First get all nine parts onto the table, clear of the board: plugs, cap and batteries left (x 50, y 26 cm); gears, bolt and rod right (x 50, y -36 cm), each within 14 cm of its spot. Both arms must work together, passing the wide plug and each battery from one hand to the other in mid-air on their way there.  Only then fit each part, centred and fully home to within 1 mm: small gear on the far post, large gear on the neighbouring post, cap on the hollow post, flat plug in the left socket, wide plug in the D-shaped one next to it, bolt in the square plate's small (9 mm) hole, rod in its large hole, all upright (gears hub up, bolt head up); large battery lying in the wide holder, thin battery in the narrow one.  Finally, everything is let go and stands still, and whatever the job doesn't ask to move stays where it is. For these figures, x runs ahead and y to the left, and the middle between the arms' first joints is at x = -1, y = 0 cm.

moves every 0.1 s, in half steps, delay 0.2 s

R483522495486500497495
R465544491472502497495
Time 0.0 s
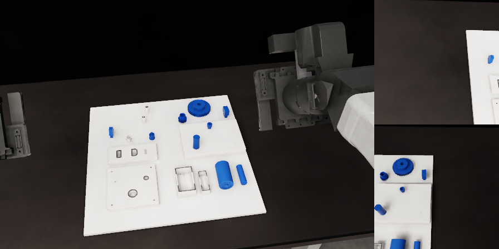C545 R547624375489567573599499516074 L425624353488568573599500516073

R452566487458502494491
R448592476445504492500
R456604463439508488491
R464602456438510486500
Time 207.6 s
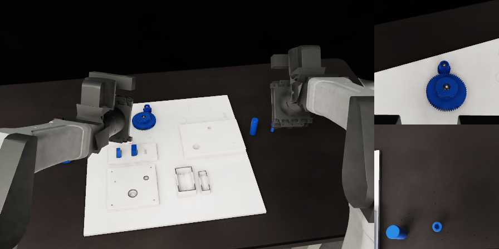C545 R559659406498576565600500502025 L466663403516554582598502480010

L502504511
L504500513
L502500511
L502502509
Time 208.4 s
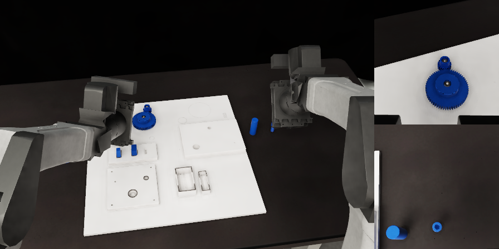C545 R559659406498576566600500502025 L467667404516555582598502480010

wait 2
L500504502
L497506504
L498508502
L498510502
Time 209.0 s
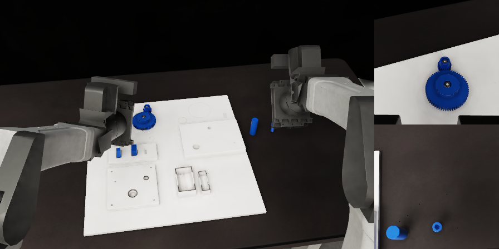C545 R559659406498576566600500502025 L467667404516555582598502480010

R501508529 L497510504
R500516551 L499510504
R500516555 L497506504
R499534547 L497506504489500502490
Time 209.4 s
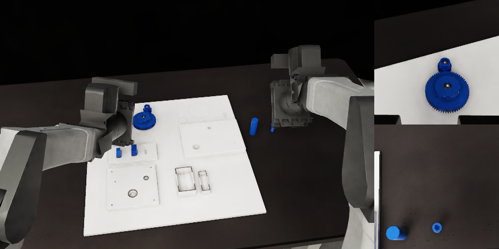C545 R559659407498575566600500502025 L467668405516554583598502480010

R498544532 L499506504483500503490
R498546532 L499506504479500504490
R499538528 L497506504483500503490
R499530526 L497506504483500503490
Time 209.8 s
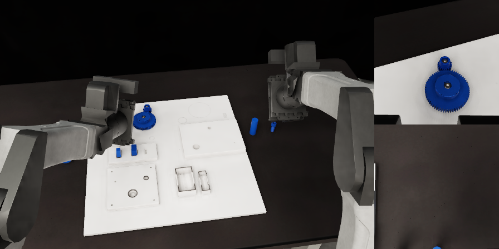C545 R559662414498575566600500502025 L467668405515557581598502480010

R499524524 L497506504483500503490
R499524524 L497506504481500503490
R500526522 L497506504483500503490
R500530520 L497506504483500503490
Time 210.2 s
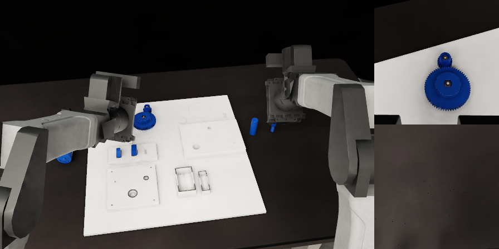C545 R559666416498575566600500502025 L467668405515563576598502480010

R500528520 L498508502477500504490
R500528520 L498508502473500505490
R499522516 L498508502477500504490
R499516514 L498506500485500501490
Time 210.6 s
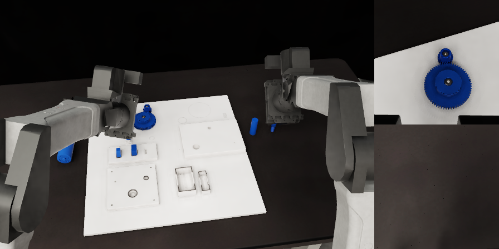C545 R559668418498575566600500502025 L467668406513570570598502480010

R500514510 L496504499494500501490
R500514510 L496504499
R500514510 L496504499
R499514508 L498504500
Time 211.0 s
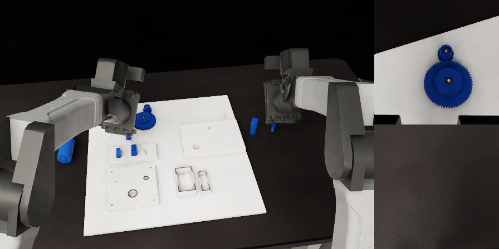C545 R559669419498575566600500502025 L467668406512574566598502479010

R499514506 L498504500
R500510502 L498504500
R500504500 L498504500
L498504500
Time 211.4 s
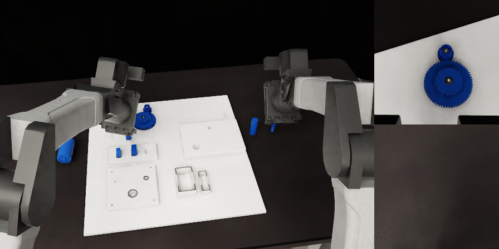C545 R559671420498575566600500502026 L467668406512575565598502479010

L500504500
hold
L502504498
R500500500500500500474 L502502498500500500516
R500500500500500500474 L502500500500500500516
R500500500500500500487 L500500500500500500515
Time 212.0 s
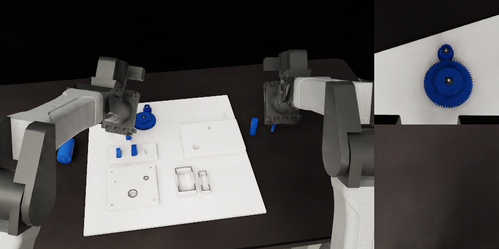C545 R559671420498576565600500502019 L467668406512575565598502479010

R500500500500500500490 L500492500
R500502500500500500490 L500466498
R500500500500500500490 L499450494
L497434485
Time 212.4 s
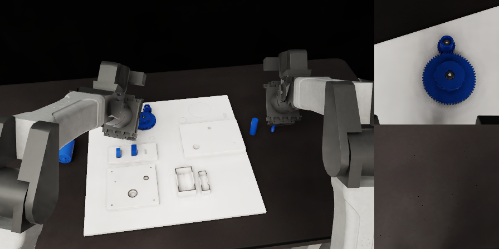C545 R559671420498576565600500502010 L467672405512577563598502479026

L496418479
R500496500 L493410464506500499500
R500492500 L492402456509500498500
R500490498 L491402451511500498500
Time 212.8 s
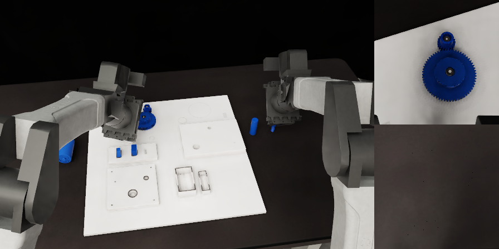C545 R559671420498576565600500502010 L467672404511578561598502479026

R500492498 L493418462509500498500
R499488494 L492432466507500497500
R499482494 L492444466
R499480494 L493448460
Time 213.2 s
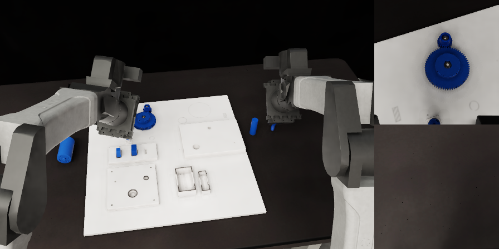C545 R559670420498575566600500502010 L466665400512577563598502479026

R501480492 L493442464
R500480488 L494434466508500500500
R501480484494500501490 L494432468509500498500
R499482482492500500490 L494436468509500498500
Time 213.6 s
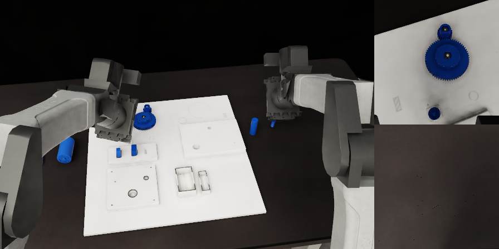C545 R559668422498574567600500502010 L465665397511578562598502479026

R500484480494500501490 L495442473509500498500
R500486480494500499490 L496448477506500499500
R500490480494500499490 L497450481506500499500
R500490480494500499490 L497450483506498499500
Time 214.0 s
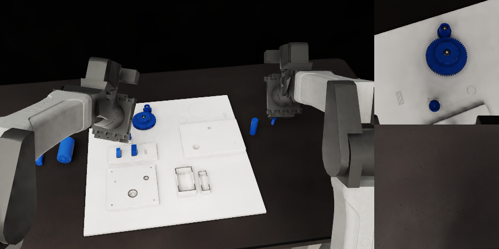C545 R559667422498574567600500502010 L465663395512577562598502479026

R502490480494500501490 L497450485507498497500
R502490480494500501490 L497450485507500497500
R501488482 L496452487509500498500
R500484490 L500458490507500497500
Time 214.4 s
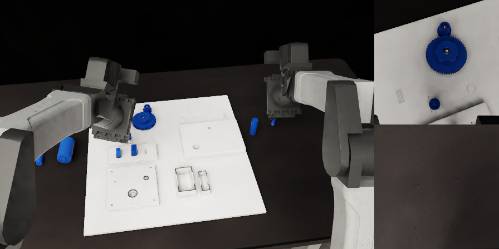C545 R559668421498575566600500502010 L465662394512578562598502479026

R499482494 L501474496
R500484500 L500490498
R500492502 L500504498
L500506498
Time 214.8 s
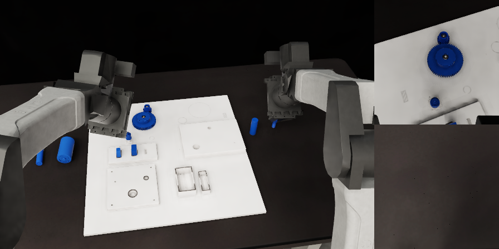C545 R559666419498576565600500502010 L464656393512575565598502479026

R500506500 L500506500
R500506500 L500506500
R500506500 L500506500
R500506500 L502506500
R500506500 L502506500
R500506500 L500506500
R500506500 L500504500
R500504500 L500506500
R500506500 L502504500
R494462497498494500490 L463510489500490500500
R487418495498490498490 L427516476500480500500
R452410473496480497490 L394514470502472500500
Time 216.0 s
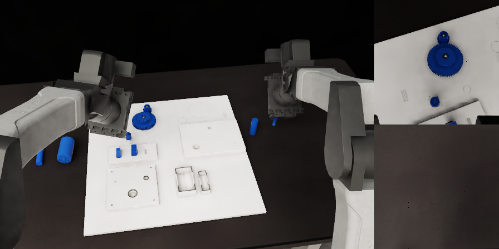C545 R559665419498576565600500502010 L464656392512575565598502479026

R421414452496472497490 L377488481513468498500
R391446422493464497490 L383464496523468498500
R373478409487460495490 L389456503527468499500
R375508399483462495490 L393462504527470499500
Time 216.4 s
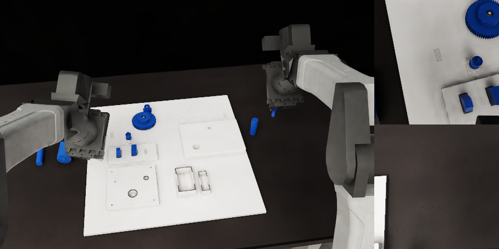C545 R557656418497576565600499506010 L451665383505582557599502488026

R385522397479464494490 L390472499524470501500
R391520400481466492490 L395478496520472502500
R392508404485466493490 L404476500520474502500
R392500406487466493490 L425472508520480502500
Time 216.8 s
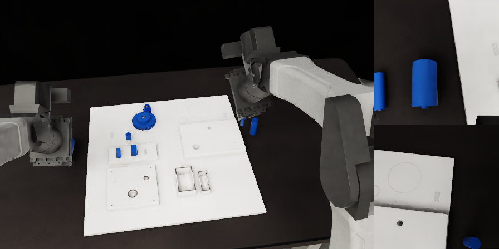C545 R533653405484579559596498528010 L432665378495579561600502506026

R394498406489468494490 L441468513520484504500
R398502407489470494490 L460466517520490504500
R400506404487470493490 L470466519518492503500
R402506404485472491490 L480466521518494503500
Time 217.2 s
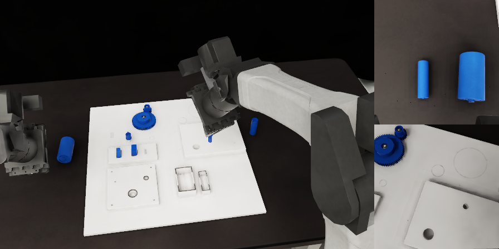C545 R513652392474582552588499547010 L421667375489579561599502516026

R402504406485472491490 L484466521518496503500
R415508423489478494490 L486466522516496503500
R426512441491482494490 L486466520516496503500
R454530465493490495490 L486466520516496503500
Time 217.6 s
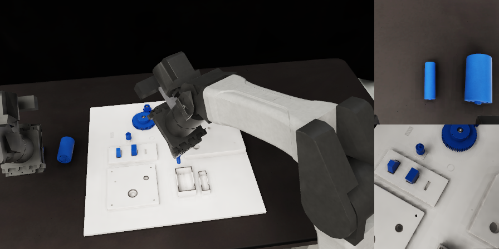C545 R495653377467585541578499563010 L420667375488578561598502518026

R470544478491496494490 L486466520516496503500
R486546489493500495490 L488470518514496503500
R491544494495500495490 L491480513510498502500
R493538497 L497494507
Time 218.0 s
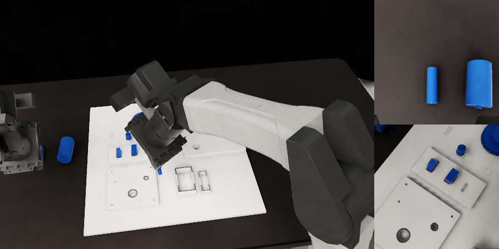C545 R487653371464586537573500569010 L419664376487576564598502518026

R492534499
R490532498 L500504498
R490532498 L501504496
R490532500 L501506496
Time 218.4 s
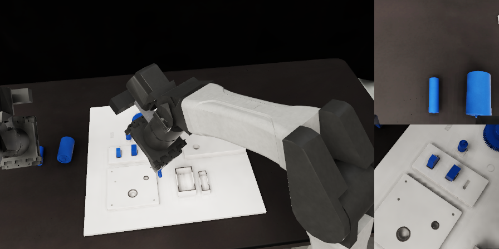C545 R487655371465586537573500569010 L418662378486573567598502519026

R490532498 L501506496
R494528499 L501506496
R498518500 L500504498
R499504504
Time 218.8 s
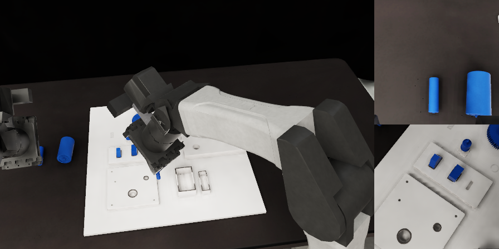C545 R486657371465587536572501569010 L418662378486573567598502519026

R499496506
R499496504
R502496502
hold
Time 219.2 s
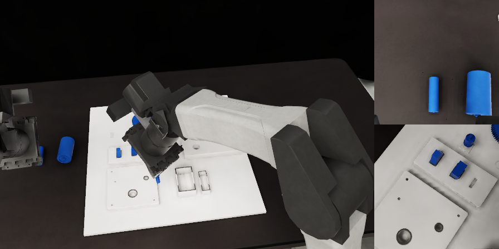C545 R486659370466587535572501569010 L418662378486573567598502519026

hold
R484504521
R473512538
R462514550500502500490
R464508548
